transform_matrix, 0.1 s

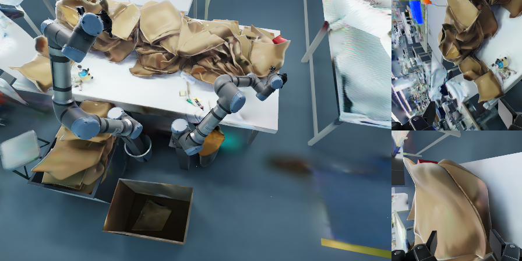R 619 -818 903, 81 1 -58, -58 -2 -81, 75. L 162 248 1495, 57 64 -52, -49 -24 -84, 88. Camera -621 -458 2162, 44 8 -89, 20 -98 1
right matrix: 0.020 -0.580 0.815 0.619 -1.000 -0.022 0.009 -0.818 0.013 -0.815 -0.580 0.903; gripper: 0.075
left matrix: 0.658 -0.493 0.570 0.162 -0.732 -0.241 0.637 0.248 -0.176 -0.836 -0.520 1.495; gripper: 0.088

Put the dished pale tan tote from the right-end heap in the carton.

right matrix: -0.062 -0.426 0.903 0.655 -0.998 0.024 -0.057 -0.824 0.003 -0.904 -0.427 0.839
left matrix: 0.658 -0.493 0.569 0.162 -0.732 -0.242 0.637 0.248 -0.176 -0.836 -0.520 1.495
